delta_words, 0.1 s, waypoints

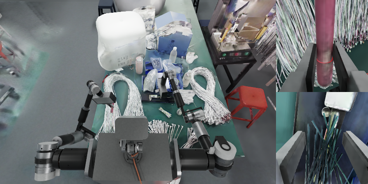R 203 1238 776, 1 100 0, -15 0 99, 35. L -204 1109 596, 34 94 -5, 93 -34 -12, 15. Camera 1301, 0 84 55, 100 0 0

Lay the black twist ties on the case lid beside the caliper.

R right 1 down 3 away 1 tipaway 0 close 11 L up 1 near 1 close 4
